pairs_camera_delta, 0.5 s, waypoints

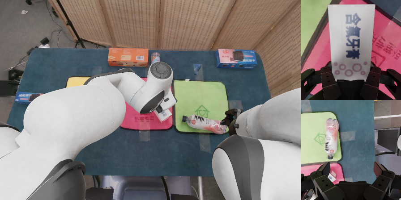R 235 120 525, -2 34 94, -12 93 -34, 85. L 27 15 826, -2 33 94, -84 51 -20, 56. Camera 833, 1 -35 -94

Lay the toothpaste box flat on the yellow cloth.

L: position x=-23 y=-2 z=-30 rotation rx=-1.3 ry=+0.7 rz=+0.0 grip=-40
